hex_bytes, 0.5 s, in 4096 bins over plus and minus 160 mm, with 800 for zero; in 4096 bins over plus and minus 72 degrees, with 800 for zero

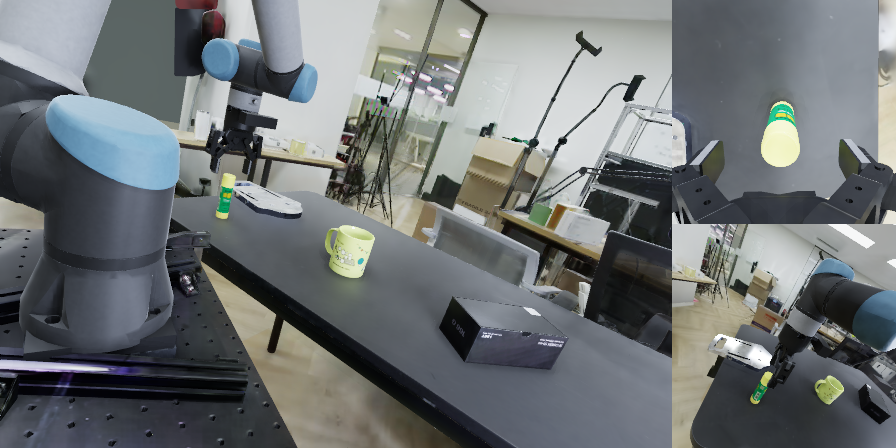R -205 241 950, 0 100 1, -66 0 -75, 85. Camera 349, 9 30 95, 96 -27 0

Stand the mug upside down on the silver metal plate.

99F71665B7FB96E7FD014
